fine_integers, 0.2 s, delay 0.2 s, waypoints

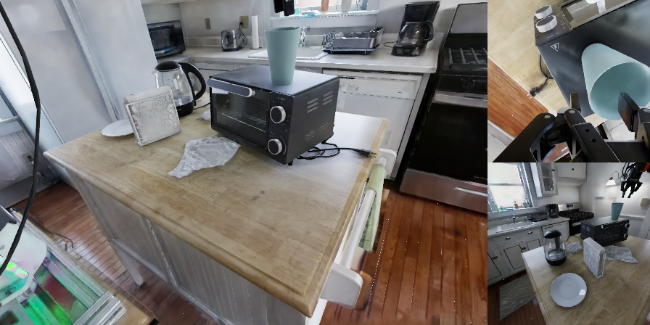R 600 -334 381, 22 -2 -98, 63 77 12, 43. Camera 30 -583 391, 69 47 -55, 52 -85 -8
59964,-33437,38132,10059,27474,796,4321

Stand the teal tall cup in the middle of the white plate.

61199,-34095,34175,9959,27255,717,3727
